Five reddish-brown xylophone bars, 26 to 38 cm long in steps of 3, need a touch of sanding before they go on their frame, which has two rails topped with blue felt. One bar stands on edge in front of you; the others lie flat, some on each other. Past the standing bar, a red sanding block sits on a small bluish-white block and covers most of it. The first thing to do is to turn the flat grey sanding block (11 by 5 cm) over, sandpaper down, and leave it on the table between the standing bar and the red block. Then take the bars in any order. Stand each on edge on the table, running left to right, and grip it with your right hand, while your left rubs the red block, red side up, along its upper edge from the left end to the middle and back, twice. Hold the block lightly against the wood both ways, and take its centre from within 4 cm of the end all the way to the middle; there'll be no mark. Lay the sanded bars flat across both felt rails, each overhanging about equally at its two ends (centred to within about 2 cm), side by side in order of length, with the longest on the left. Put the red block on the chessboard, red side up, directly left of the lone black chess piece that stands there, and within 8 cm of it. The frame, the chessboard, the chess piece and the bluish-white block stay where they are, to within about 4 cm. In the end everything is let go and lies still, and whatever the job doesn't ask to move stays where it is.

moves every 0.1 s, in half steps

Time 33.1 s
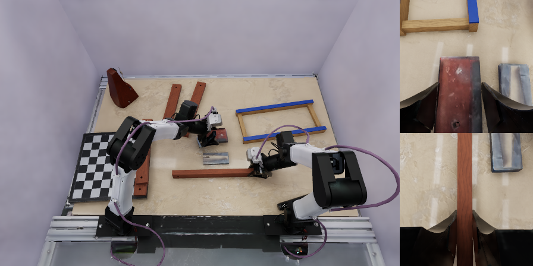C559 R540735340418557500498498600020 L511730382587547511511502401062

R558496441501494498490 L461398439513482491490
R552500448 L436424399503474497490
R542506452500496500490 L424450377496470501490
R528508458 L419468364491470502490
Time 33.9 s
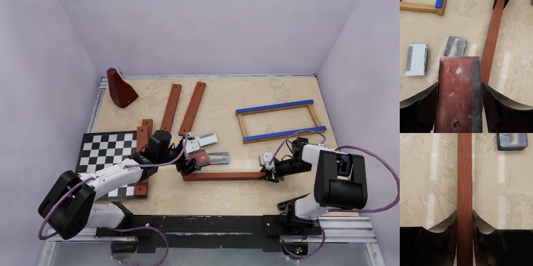C559 R549735337418557503499493600020 L490715344584546527529503404062

R499508466491500502490 L445546414494478500490
R499508466491500502490 L459554439493484502490
R499508466489500501490 L468546458495488503490
R498508468487500501490 L486522484500490500490
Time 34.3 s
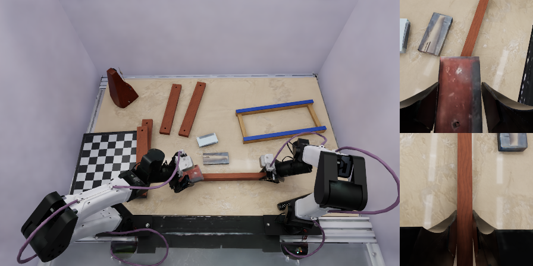C559 R549735337418557504499491600020 L484722333582549529533501406062

R498508470485500500490 L492508498502492499490
R497508472485500500490 L497502503503492497490
R497508472485500500490 L497504503503494497490
R499508473485500500490 L497504503503494497490
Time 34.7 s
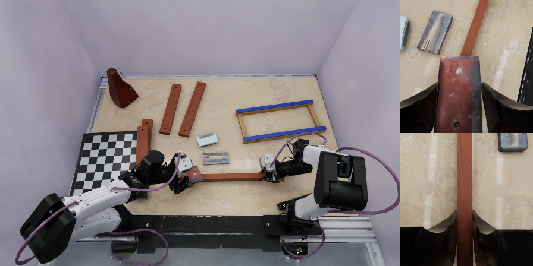C559 R549735336418556504498491600020 L483722333582550530534501406062

R499508473485500500490 L497502503503494497490
R499508475485500500490 L499500504503494497490
R498508477485500500490 L501496504
R499508481488500499490 L501496502
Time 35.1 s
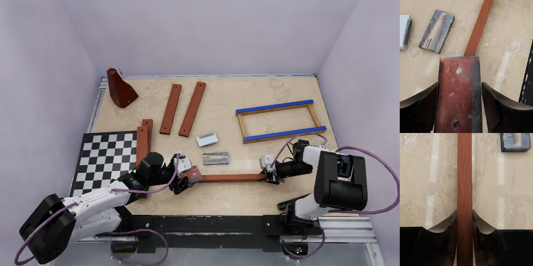C559 R549735335417556503498493600020 L483722333581548532536501407062

R498508483490500499490
R500508484490500497490
R500508485490500497490
R500508485490500497490
R500508485490500497490
R500508485490502497490
R500508485490502497490
R500508485490502497490
R502508486490502497490
R502508486490502497490
R502508486490502497490
R499506487490500497490 L504506507503502497490
